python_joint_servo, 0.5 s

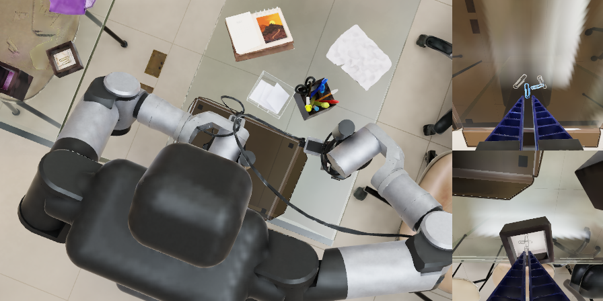R joints -60 -77 82 -113 -68 61 -127, 296 -314 58, 0 0 -100, 100 8 0, 7. L joints -55 17 -76 -105 47 92 -7, 176 -27 26, 0 0 -100, 1 -100 0, 15. Camera 109 -67 1408, 7 3 -100, 36 -93 -1
right.servo_j([-1.051, -1.350, 1.427, -1.966, -1.194, 1.059, -2.215])
right.gripper.move(0.007)
left.servo_j([-0.953, 0.304, -1.329, -1.825, 0.829, 1.613, -0.125])
left.gripper.move(0.015)

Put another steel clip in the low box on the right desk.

right.servo_j([-1.032, -1.328, 1.438, -1.934, -1.174, 1.036, -2.220])
right.gripper.move(0.005)
left.servo_j([-0.990, 0.311, -1.377, -1.807, 0.856, 1.560, -0.148])
